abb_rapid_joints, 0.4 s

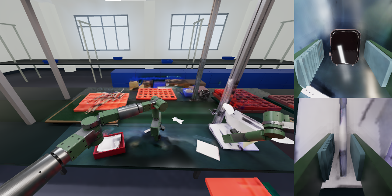R joints 17 27 -34 -111 55 53 61, 573 -518 37, 57 -8 -82, 1 -99 10, 21. L joints 4 111 -2 -41 -88 86 41, 619 -69 15, -2 -9 -100, -97 23 0, 55. Torso joints 572. Base. Camera 133 -3 580, 88 1 -48, 1 -100 0
T_ROB_R: MoveAbsJ [16.7,26.7,-33.8,-111.3,54.9,53.0,61.1], vmax, fine, tool0;
T_ROB_R: g_MoveTo 20.6;
T_ROB_L: MoveAbsJ [3.9,111.2,-2.2,-41.2,-88.5,85.8,41.3], vmax, fine, tool0;
T_ROB_L: g_MoveTo 54.6;
Set_torso [571.8];
Set_base [0.0,0.0,0.0];

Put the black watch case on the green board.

T_ROB_R: g_MoveTo 14.9;
T_ROB_L: MoveAbsJ [3.7,111.1,-1.8,-41.3,-89.0,85.5,41.3], vmax, fine, tool0;
T_ROB_L: g_MoveTo 46.6;
